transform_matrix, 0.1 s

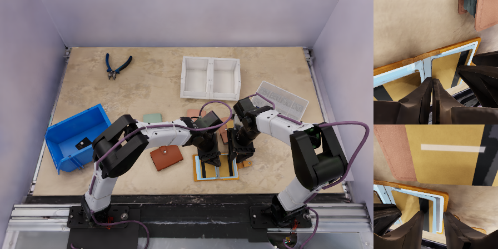R 206 -165 19, -3 25 -97, 6 -97 -25, 25. L 192 -104 18, 2 -46 -89, 5 -88 46, 0. Camera -162 10 959, 48 0 -88, 0 -100 0
right matrix: 0.998 0.058 -0.031 0.206 0.064 -0.966 0.251 -0.165 -0.016 -0.252 -0.968 0.019; gripper: 0.025
left matrix: 0.999 0.050 0.019 0.192 0.053 -0.884 -0.464 -0.104 -0.006 0.464 -0.886 0.018; gripper: 0.000

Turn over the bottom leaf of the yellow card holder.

right matrix: 0.998 0.051 -0.033 0.208 0.057 -0.962 0.265 -0.161 -0.018 -0.267 -0.964 0.023
left matrix: 0.999 0.048 0.015 0.191 0.050 -0.893 -0.447 -0.102 -0.008 0.447 -0.894 0.011
